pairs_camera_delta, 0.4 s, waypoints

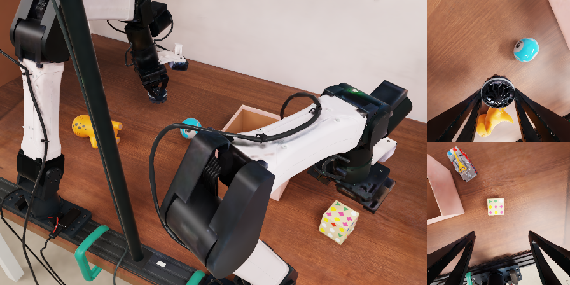R 246 91 711, 25 53 81, 72 46 -52, 84. L -154 -135 1051, 14 72 68, 40 59 -70, 50. Camera 717, 0 -75 -66

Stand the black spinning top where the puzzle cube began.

R: position x=+0 y=+0 z=+0 rotation rx=+0.0 ry=+0.0 rz=+0.0 grip=+1 | L: position x=-127 y=-26 z=+84 rotation rx=+0.7 ry=-14.1 rz=-12.4 grip=-41
